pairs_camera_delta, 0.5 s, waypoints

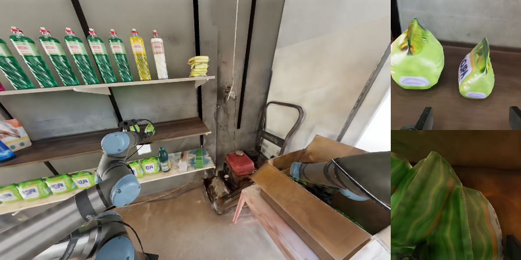R 614 463 607, -28 92 27, -42 -37 83, 87. L -332 37 685, -16 -5 99, 95 -27 14, 87. Camera 761, -7 -90 -43

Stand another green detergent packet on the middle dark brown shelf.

R: position x=-1 y=-2 z=-2 rotation rx=-0.3 ry=-0.1 rz=+0.3 grip=-41 | L: position x=+0 y=+0 z=+0 rotation rx=+0.1 ry=+0.0 rz=+0.0 grip=+1
